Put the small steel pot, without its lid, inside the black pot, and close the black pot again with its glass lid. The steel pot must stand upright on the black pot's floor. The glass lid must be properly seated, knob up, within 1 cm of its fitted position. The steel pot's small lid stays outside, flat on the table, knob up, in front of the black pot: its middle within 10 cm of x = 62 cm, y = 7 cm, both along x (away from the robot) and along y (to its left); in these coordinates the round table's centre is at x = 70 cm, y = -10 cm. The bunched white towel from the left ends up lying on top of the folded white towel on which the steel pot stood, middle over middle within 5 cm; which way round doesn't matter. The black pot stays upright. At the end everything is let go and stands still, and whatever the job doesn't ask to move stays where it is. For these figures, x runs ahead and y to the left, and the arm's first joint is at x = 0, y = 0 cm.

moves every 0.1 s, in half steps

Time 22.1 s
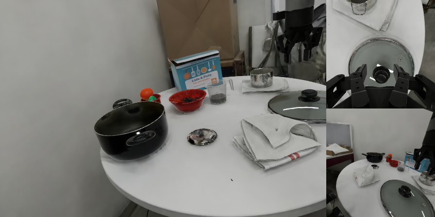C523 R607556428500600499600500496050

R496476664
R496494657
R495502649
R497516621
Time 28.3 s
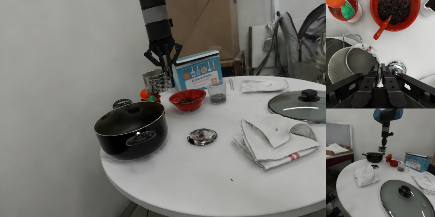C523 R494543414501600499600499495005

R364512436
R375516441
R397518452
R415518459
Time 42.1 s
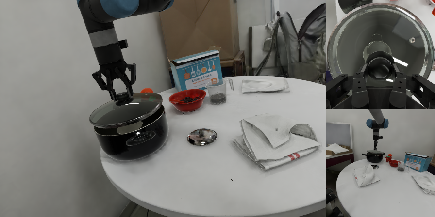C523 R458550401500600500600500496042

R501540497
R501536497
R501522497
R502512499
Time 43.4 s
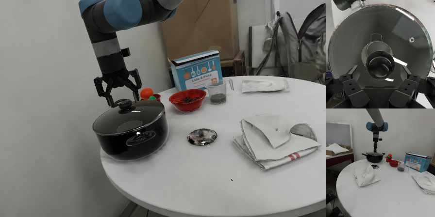C523 R458556401500600500600500496075

R500472500500500500510
R512450498500500500509
R521436495
R554440484500504500500
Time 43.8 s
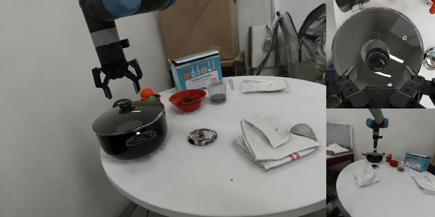C523 R460548400500600500600500496085

R578456476
R617480465500522500500
R633492462501534502500
R648502457501554502500
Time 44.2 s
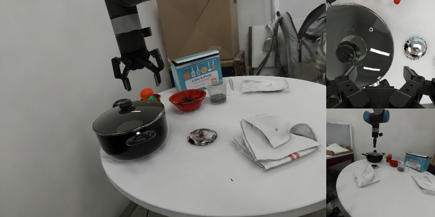C523 R481544393500600499598500481085

R648504457500558500500
R650506456500566500500
R650506456500570500500
R652508455502572499500
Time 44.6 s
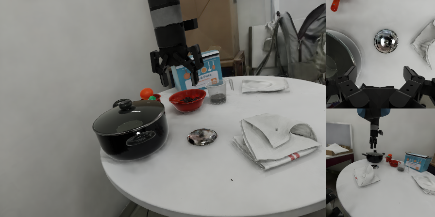C523 R508546384500600499582500443085

R652508455500574500500
R650518456500570500500
R648526457500568500500
R632540460502558499500
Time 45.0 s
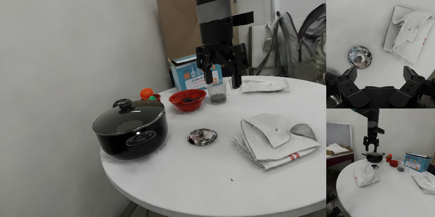C523 R534550375500600499551500414085

R621546466502550499500
R596546472500536500500
R581542477500528500500
R552530487500516500500
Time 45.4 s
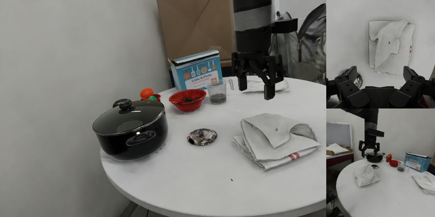C523 R551558370500600500530500405085

R539522491500512500500
R518510498
R510504499
hold
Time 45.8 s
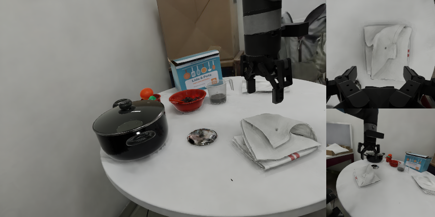C523 R554560369500600500527500404085

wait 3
R502512499
R502522499
R503548497
R505564496
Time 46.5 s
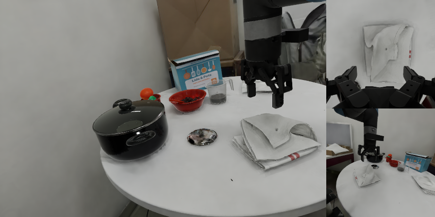C523 R554564369499600500527500404085

R505580496
R505582496
R503572497
R503558497
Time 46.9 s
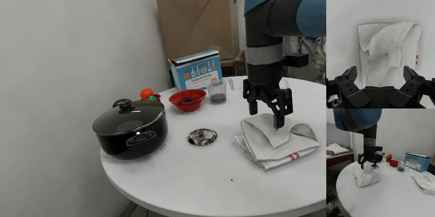C523 R555578369499600500527500404085

R501540497
R503532497
R503518497
R503510497
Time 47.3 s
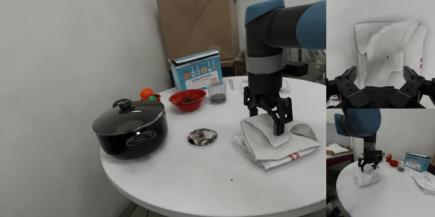C523 R555582369499600500527500404085

R501504497
hold
R501502497499500498460
R500500500500500500460
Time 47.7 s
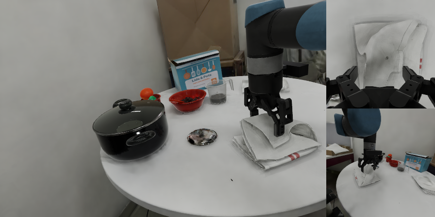C523 R555582369500600500527500404074

R500500500500500500460
R498500501500500500460
R500500500500500500460
R500500500500500500460
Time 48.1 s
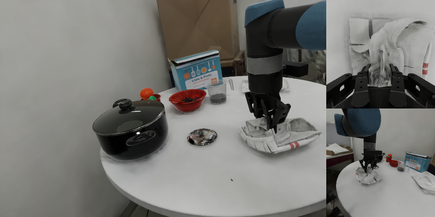C523 R555582369500600500527500404033

R499500498500500500467
R499500498500500500467
R499500498500500500467
hold
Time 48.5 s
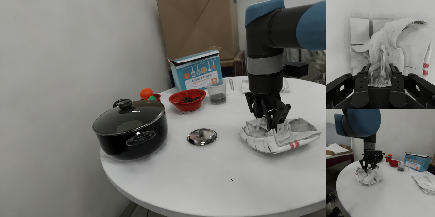C523 R555582369500600500527500404033

hold
hold
hold
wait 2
R500488500
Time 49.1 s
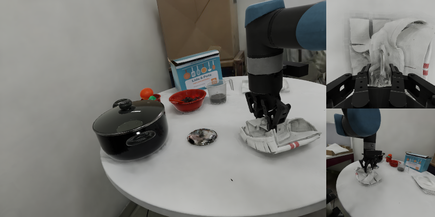C523 R555582369500600500527500404033

R500478500
R500452500
R499434503
R500404506
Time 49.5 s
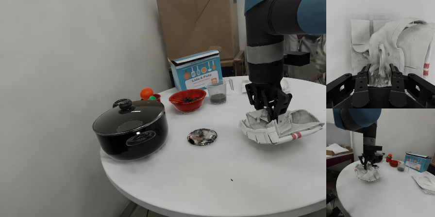C523 R555574368500600499527499404033

R501390510
R512380530503504501490
R520384546503508501490
R538404576503514501490
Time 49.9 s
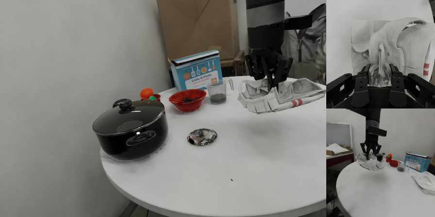C523 R558555373500600499524499403033

R548424593502518499490
R566456621502524499490
R573472636502530499490
R583488647503534501490
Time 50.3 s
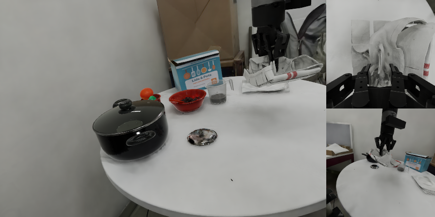C523 R569547393500600499508499400033

R584490649503536501490
R584492649501536502490
R583492647500538500490
R583494647500538500490
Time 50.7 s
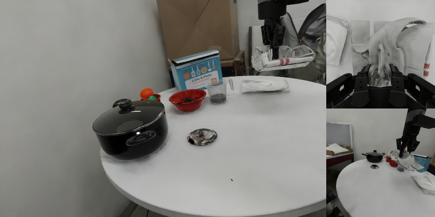C523 R584546420500600499486499401033

R584496649502536499490
R576504652502532499490
R568510652502530499490
R550522643500526500490
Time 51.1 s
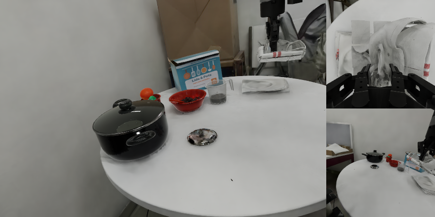C523 R597547446500600500466500406033

R537530635500522500490
R519536614500512500490
R513536601502506499490
R505532578
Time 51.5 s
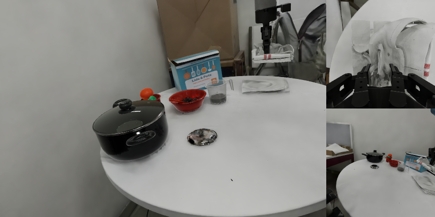C523 R600554466500600500459500409033

R504528568
R503520547
R501514535
R502506518
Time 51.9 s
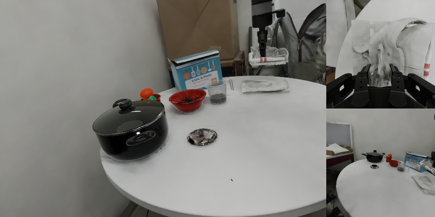C523 R600557474500600500459500409033

R501500510
R501498504
R501498504
R501498504
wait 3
R501510502
R500520500
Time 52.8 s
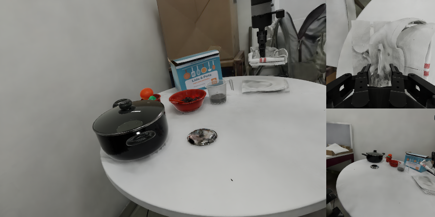C523 R600558475500600500459500409033

R500542500
R499558498
R499568498
R499564498
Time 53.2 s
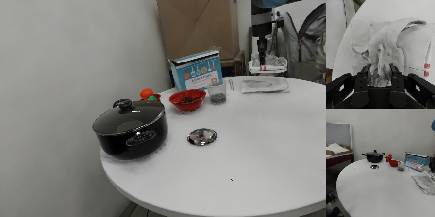C523 R600568475500600501459501409033

R501552497
R501542496
R501532496
R501528496
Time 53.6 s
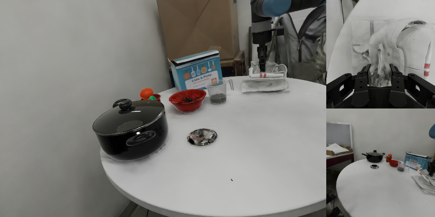C523 R600574476500600501459501409033

R501518496
R499510496
R499506496498500501540
R501506496498500501540
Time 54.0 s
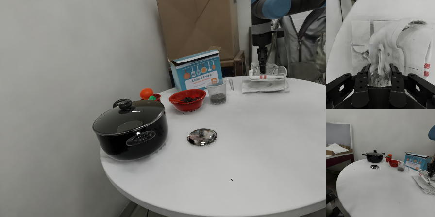C523 R600576475500600500459500409038

R501504496498500501540
R499502498500500500540
R500502500500500500530
R500502500500500500517
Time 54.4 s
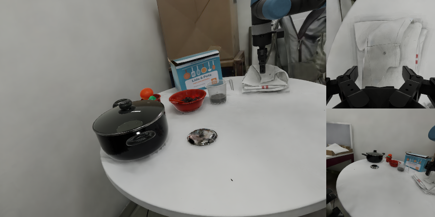C523 R600576475500600500459500409083

hold
hold
hold
hold
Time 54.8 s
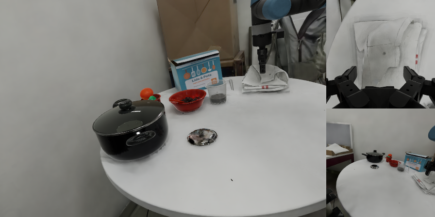C523 R600576475500600500459500409085

R500488500
R500476500
R500446500
R501422502
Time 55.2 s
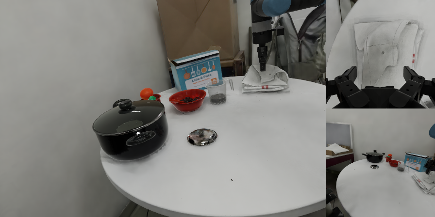C523 R600572474500600499459499409085

R501394504
R500382506
R500388506
R500402506
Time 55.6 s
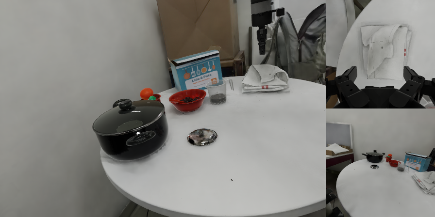C523 R600555475500600499459499409085

R501430504
R501446504
R501468504
R501478504
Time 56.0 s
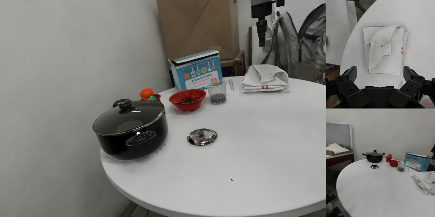C523 R600548475500600499459499409085

R501486504
R501486504
R501486504
R501488504
R501490502
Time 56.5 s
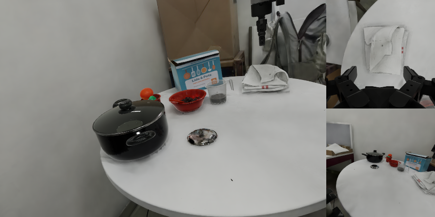C523 R600547475500600499459499409085

R501494502
R501496502
hold
hold
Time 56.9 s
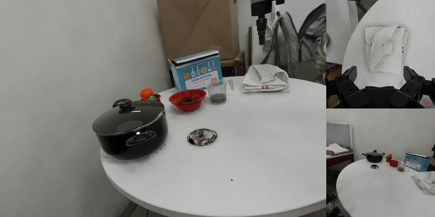C523 R600546475500600500459500409085

hold
hold
hold
hold
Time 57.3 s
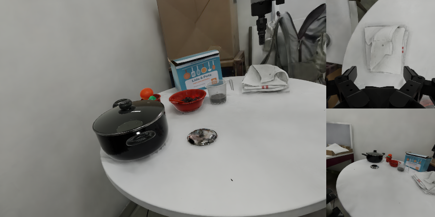C523 R600546475500600500459500409085

hold
hold
hold
hold
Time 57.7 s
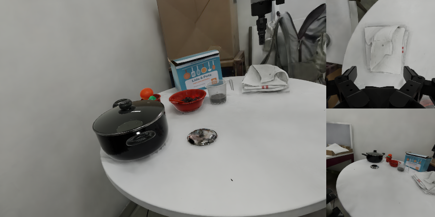C523 R600546475500600500459500409085

hold
hold
hold
hold
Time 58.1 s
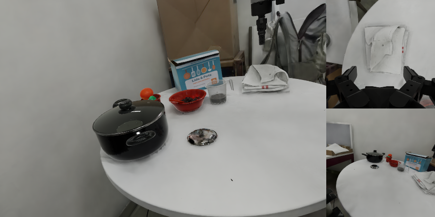C523 R600546475500600500459500409085

done
